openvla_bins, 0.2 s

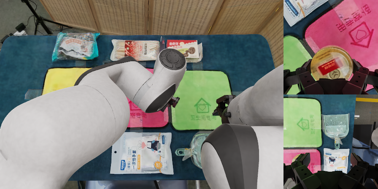R 211 98 511, 0 36 93, 1 93 -36, 85. L 76 20 781, -1 34 94, -84 -51 18, 75. Camera 819, 1 -35 -94

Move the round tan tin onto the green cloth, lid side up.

128 128 128 128 128 128 255 142 127 131 128 130 132 106
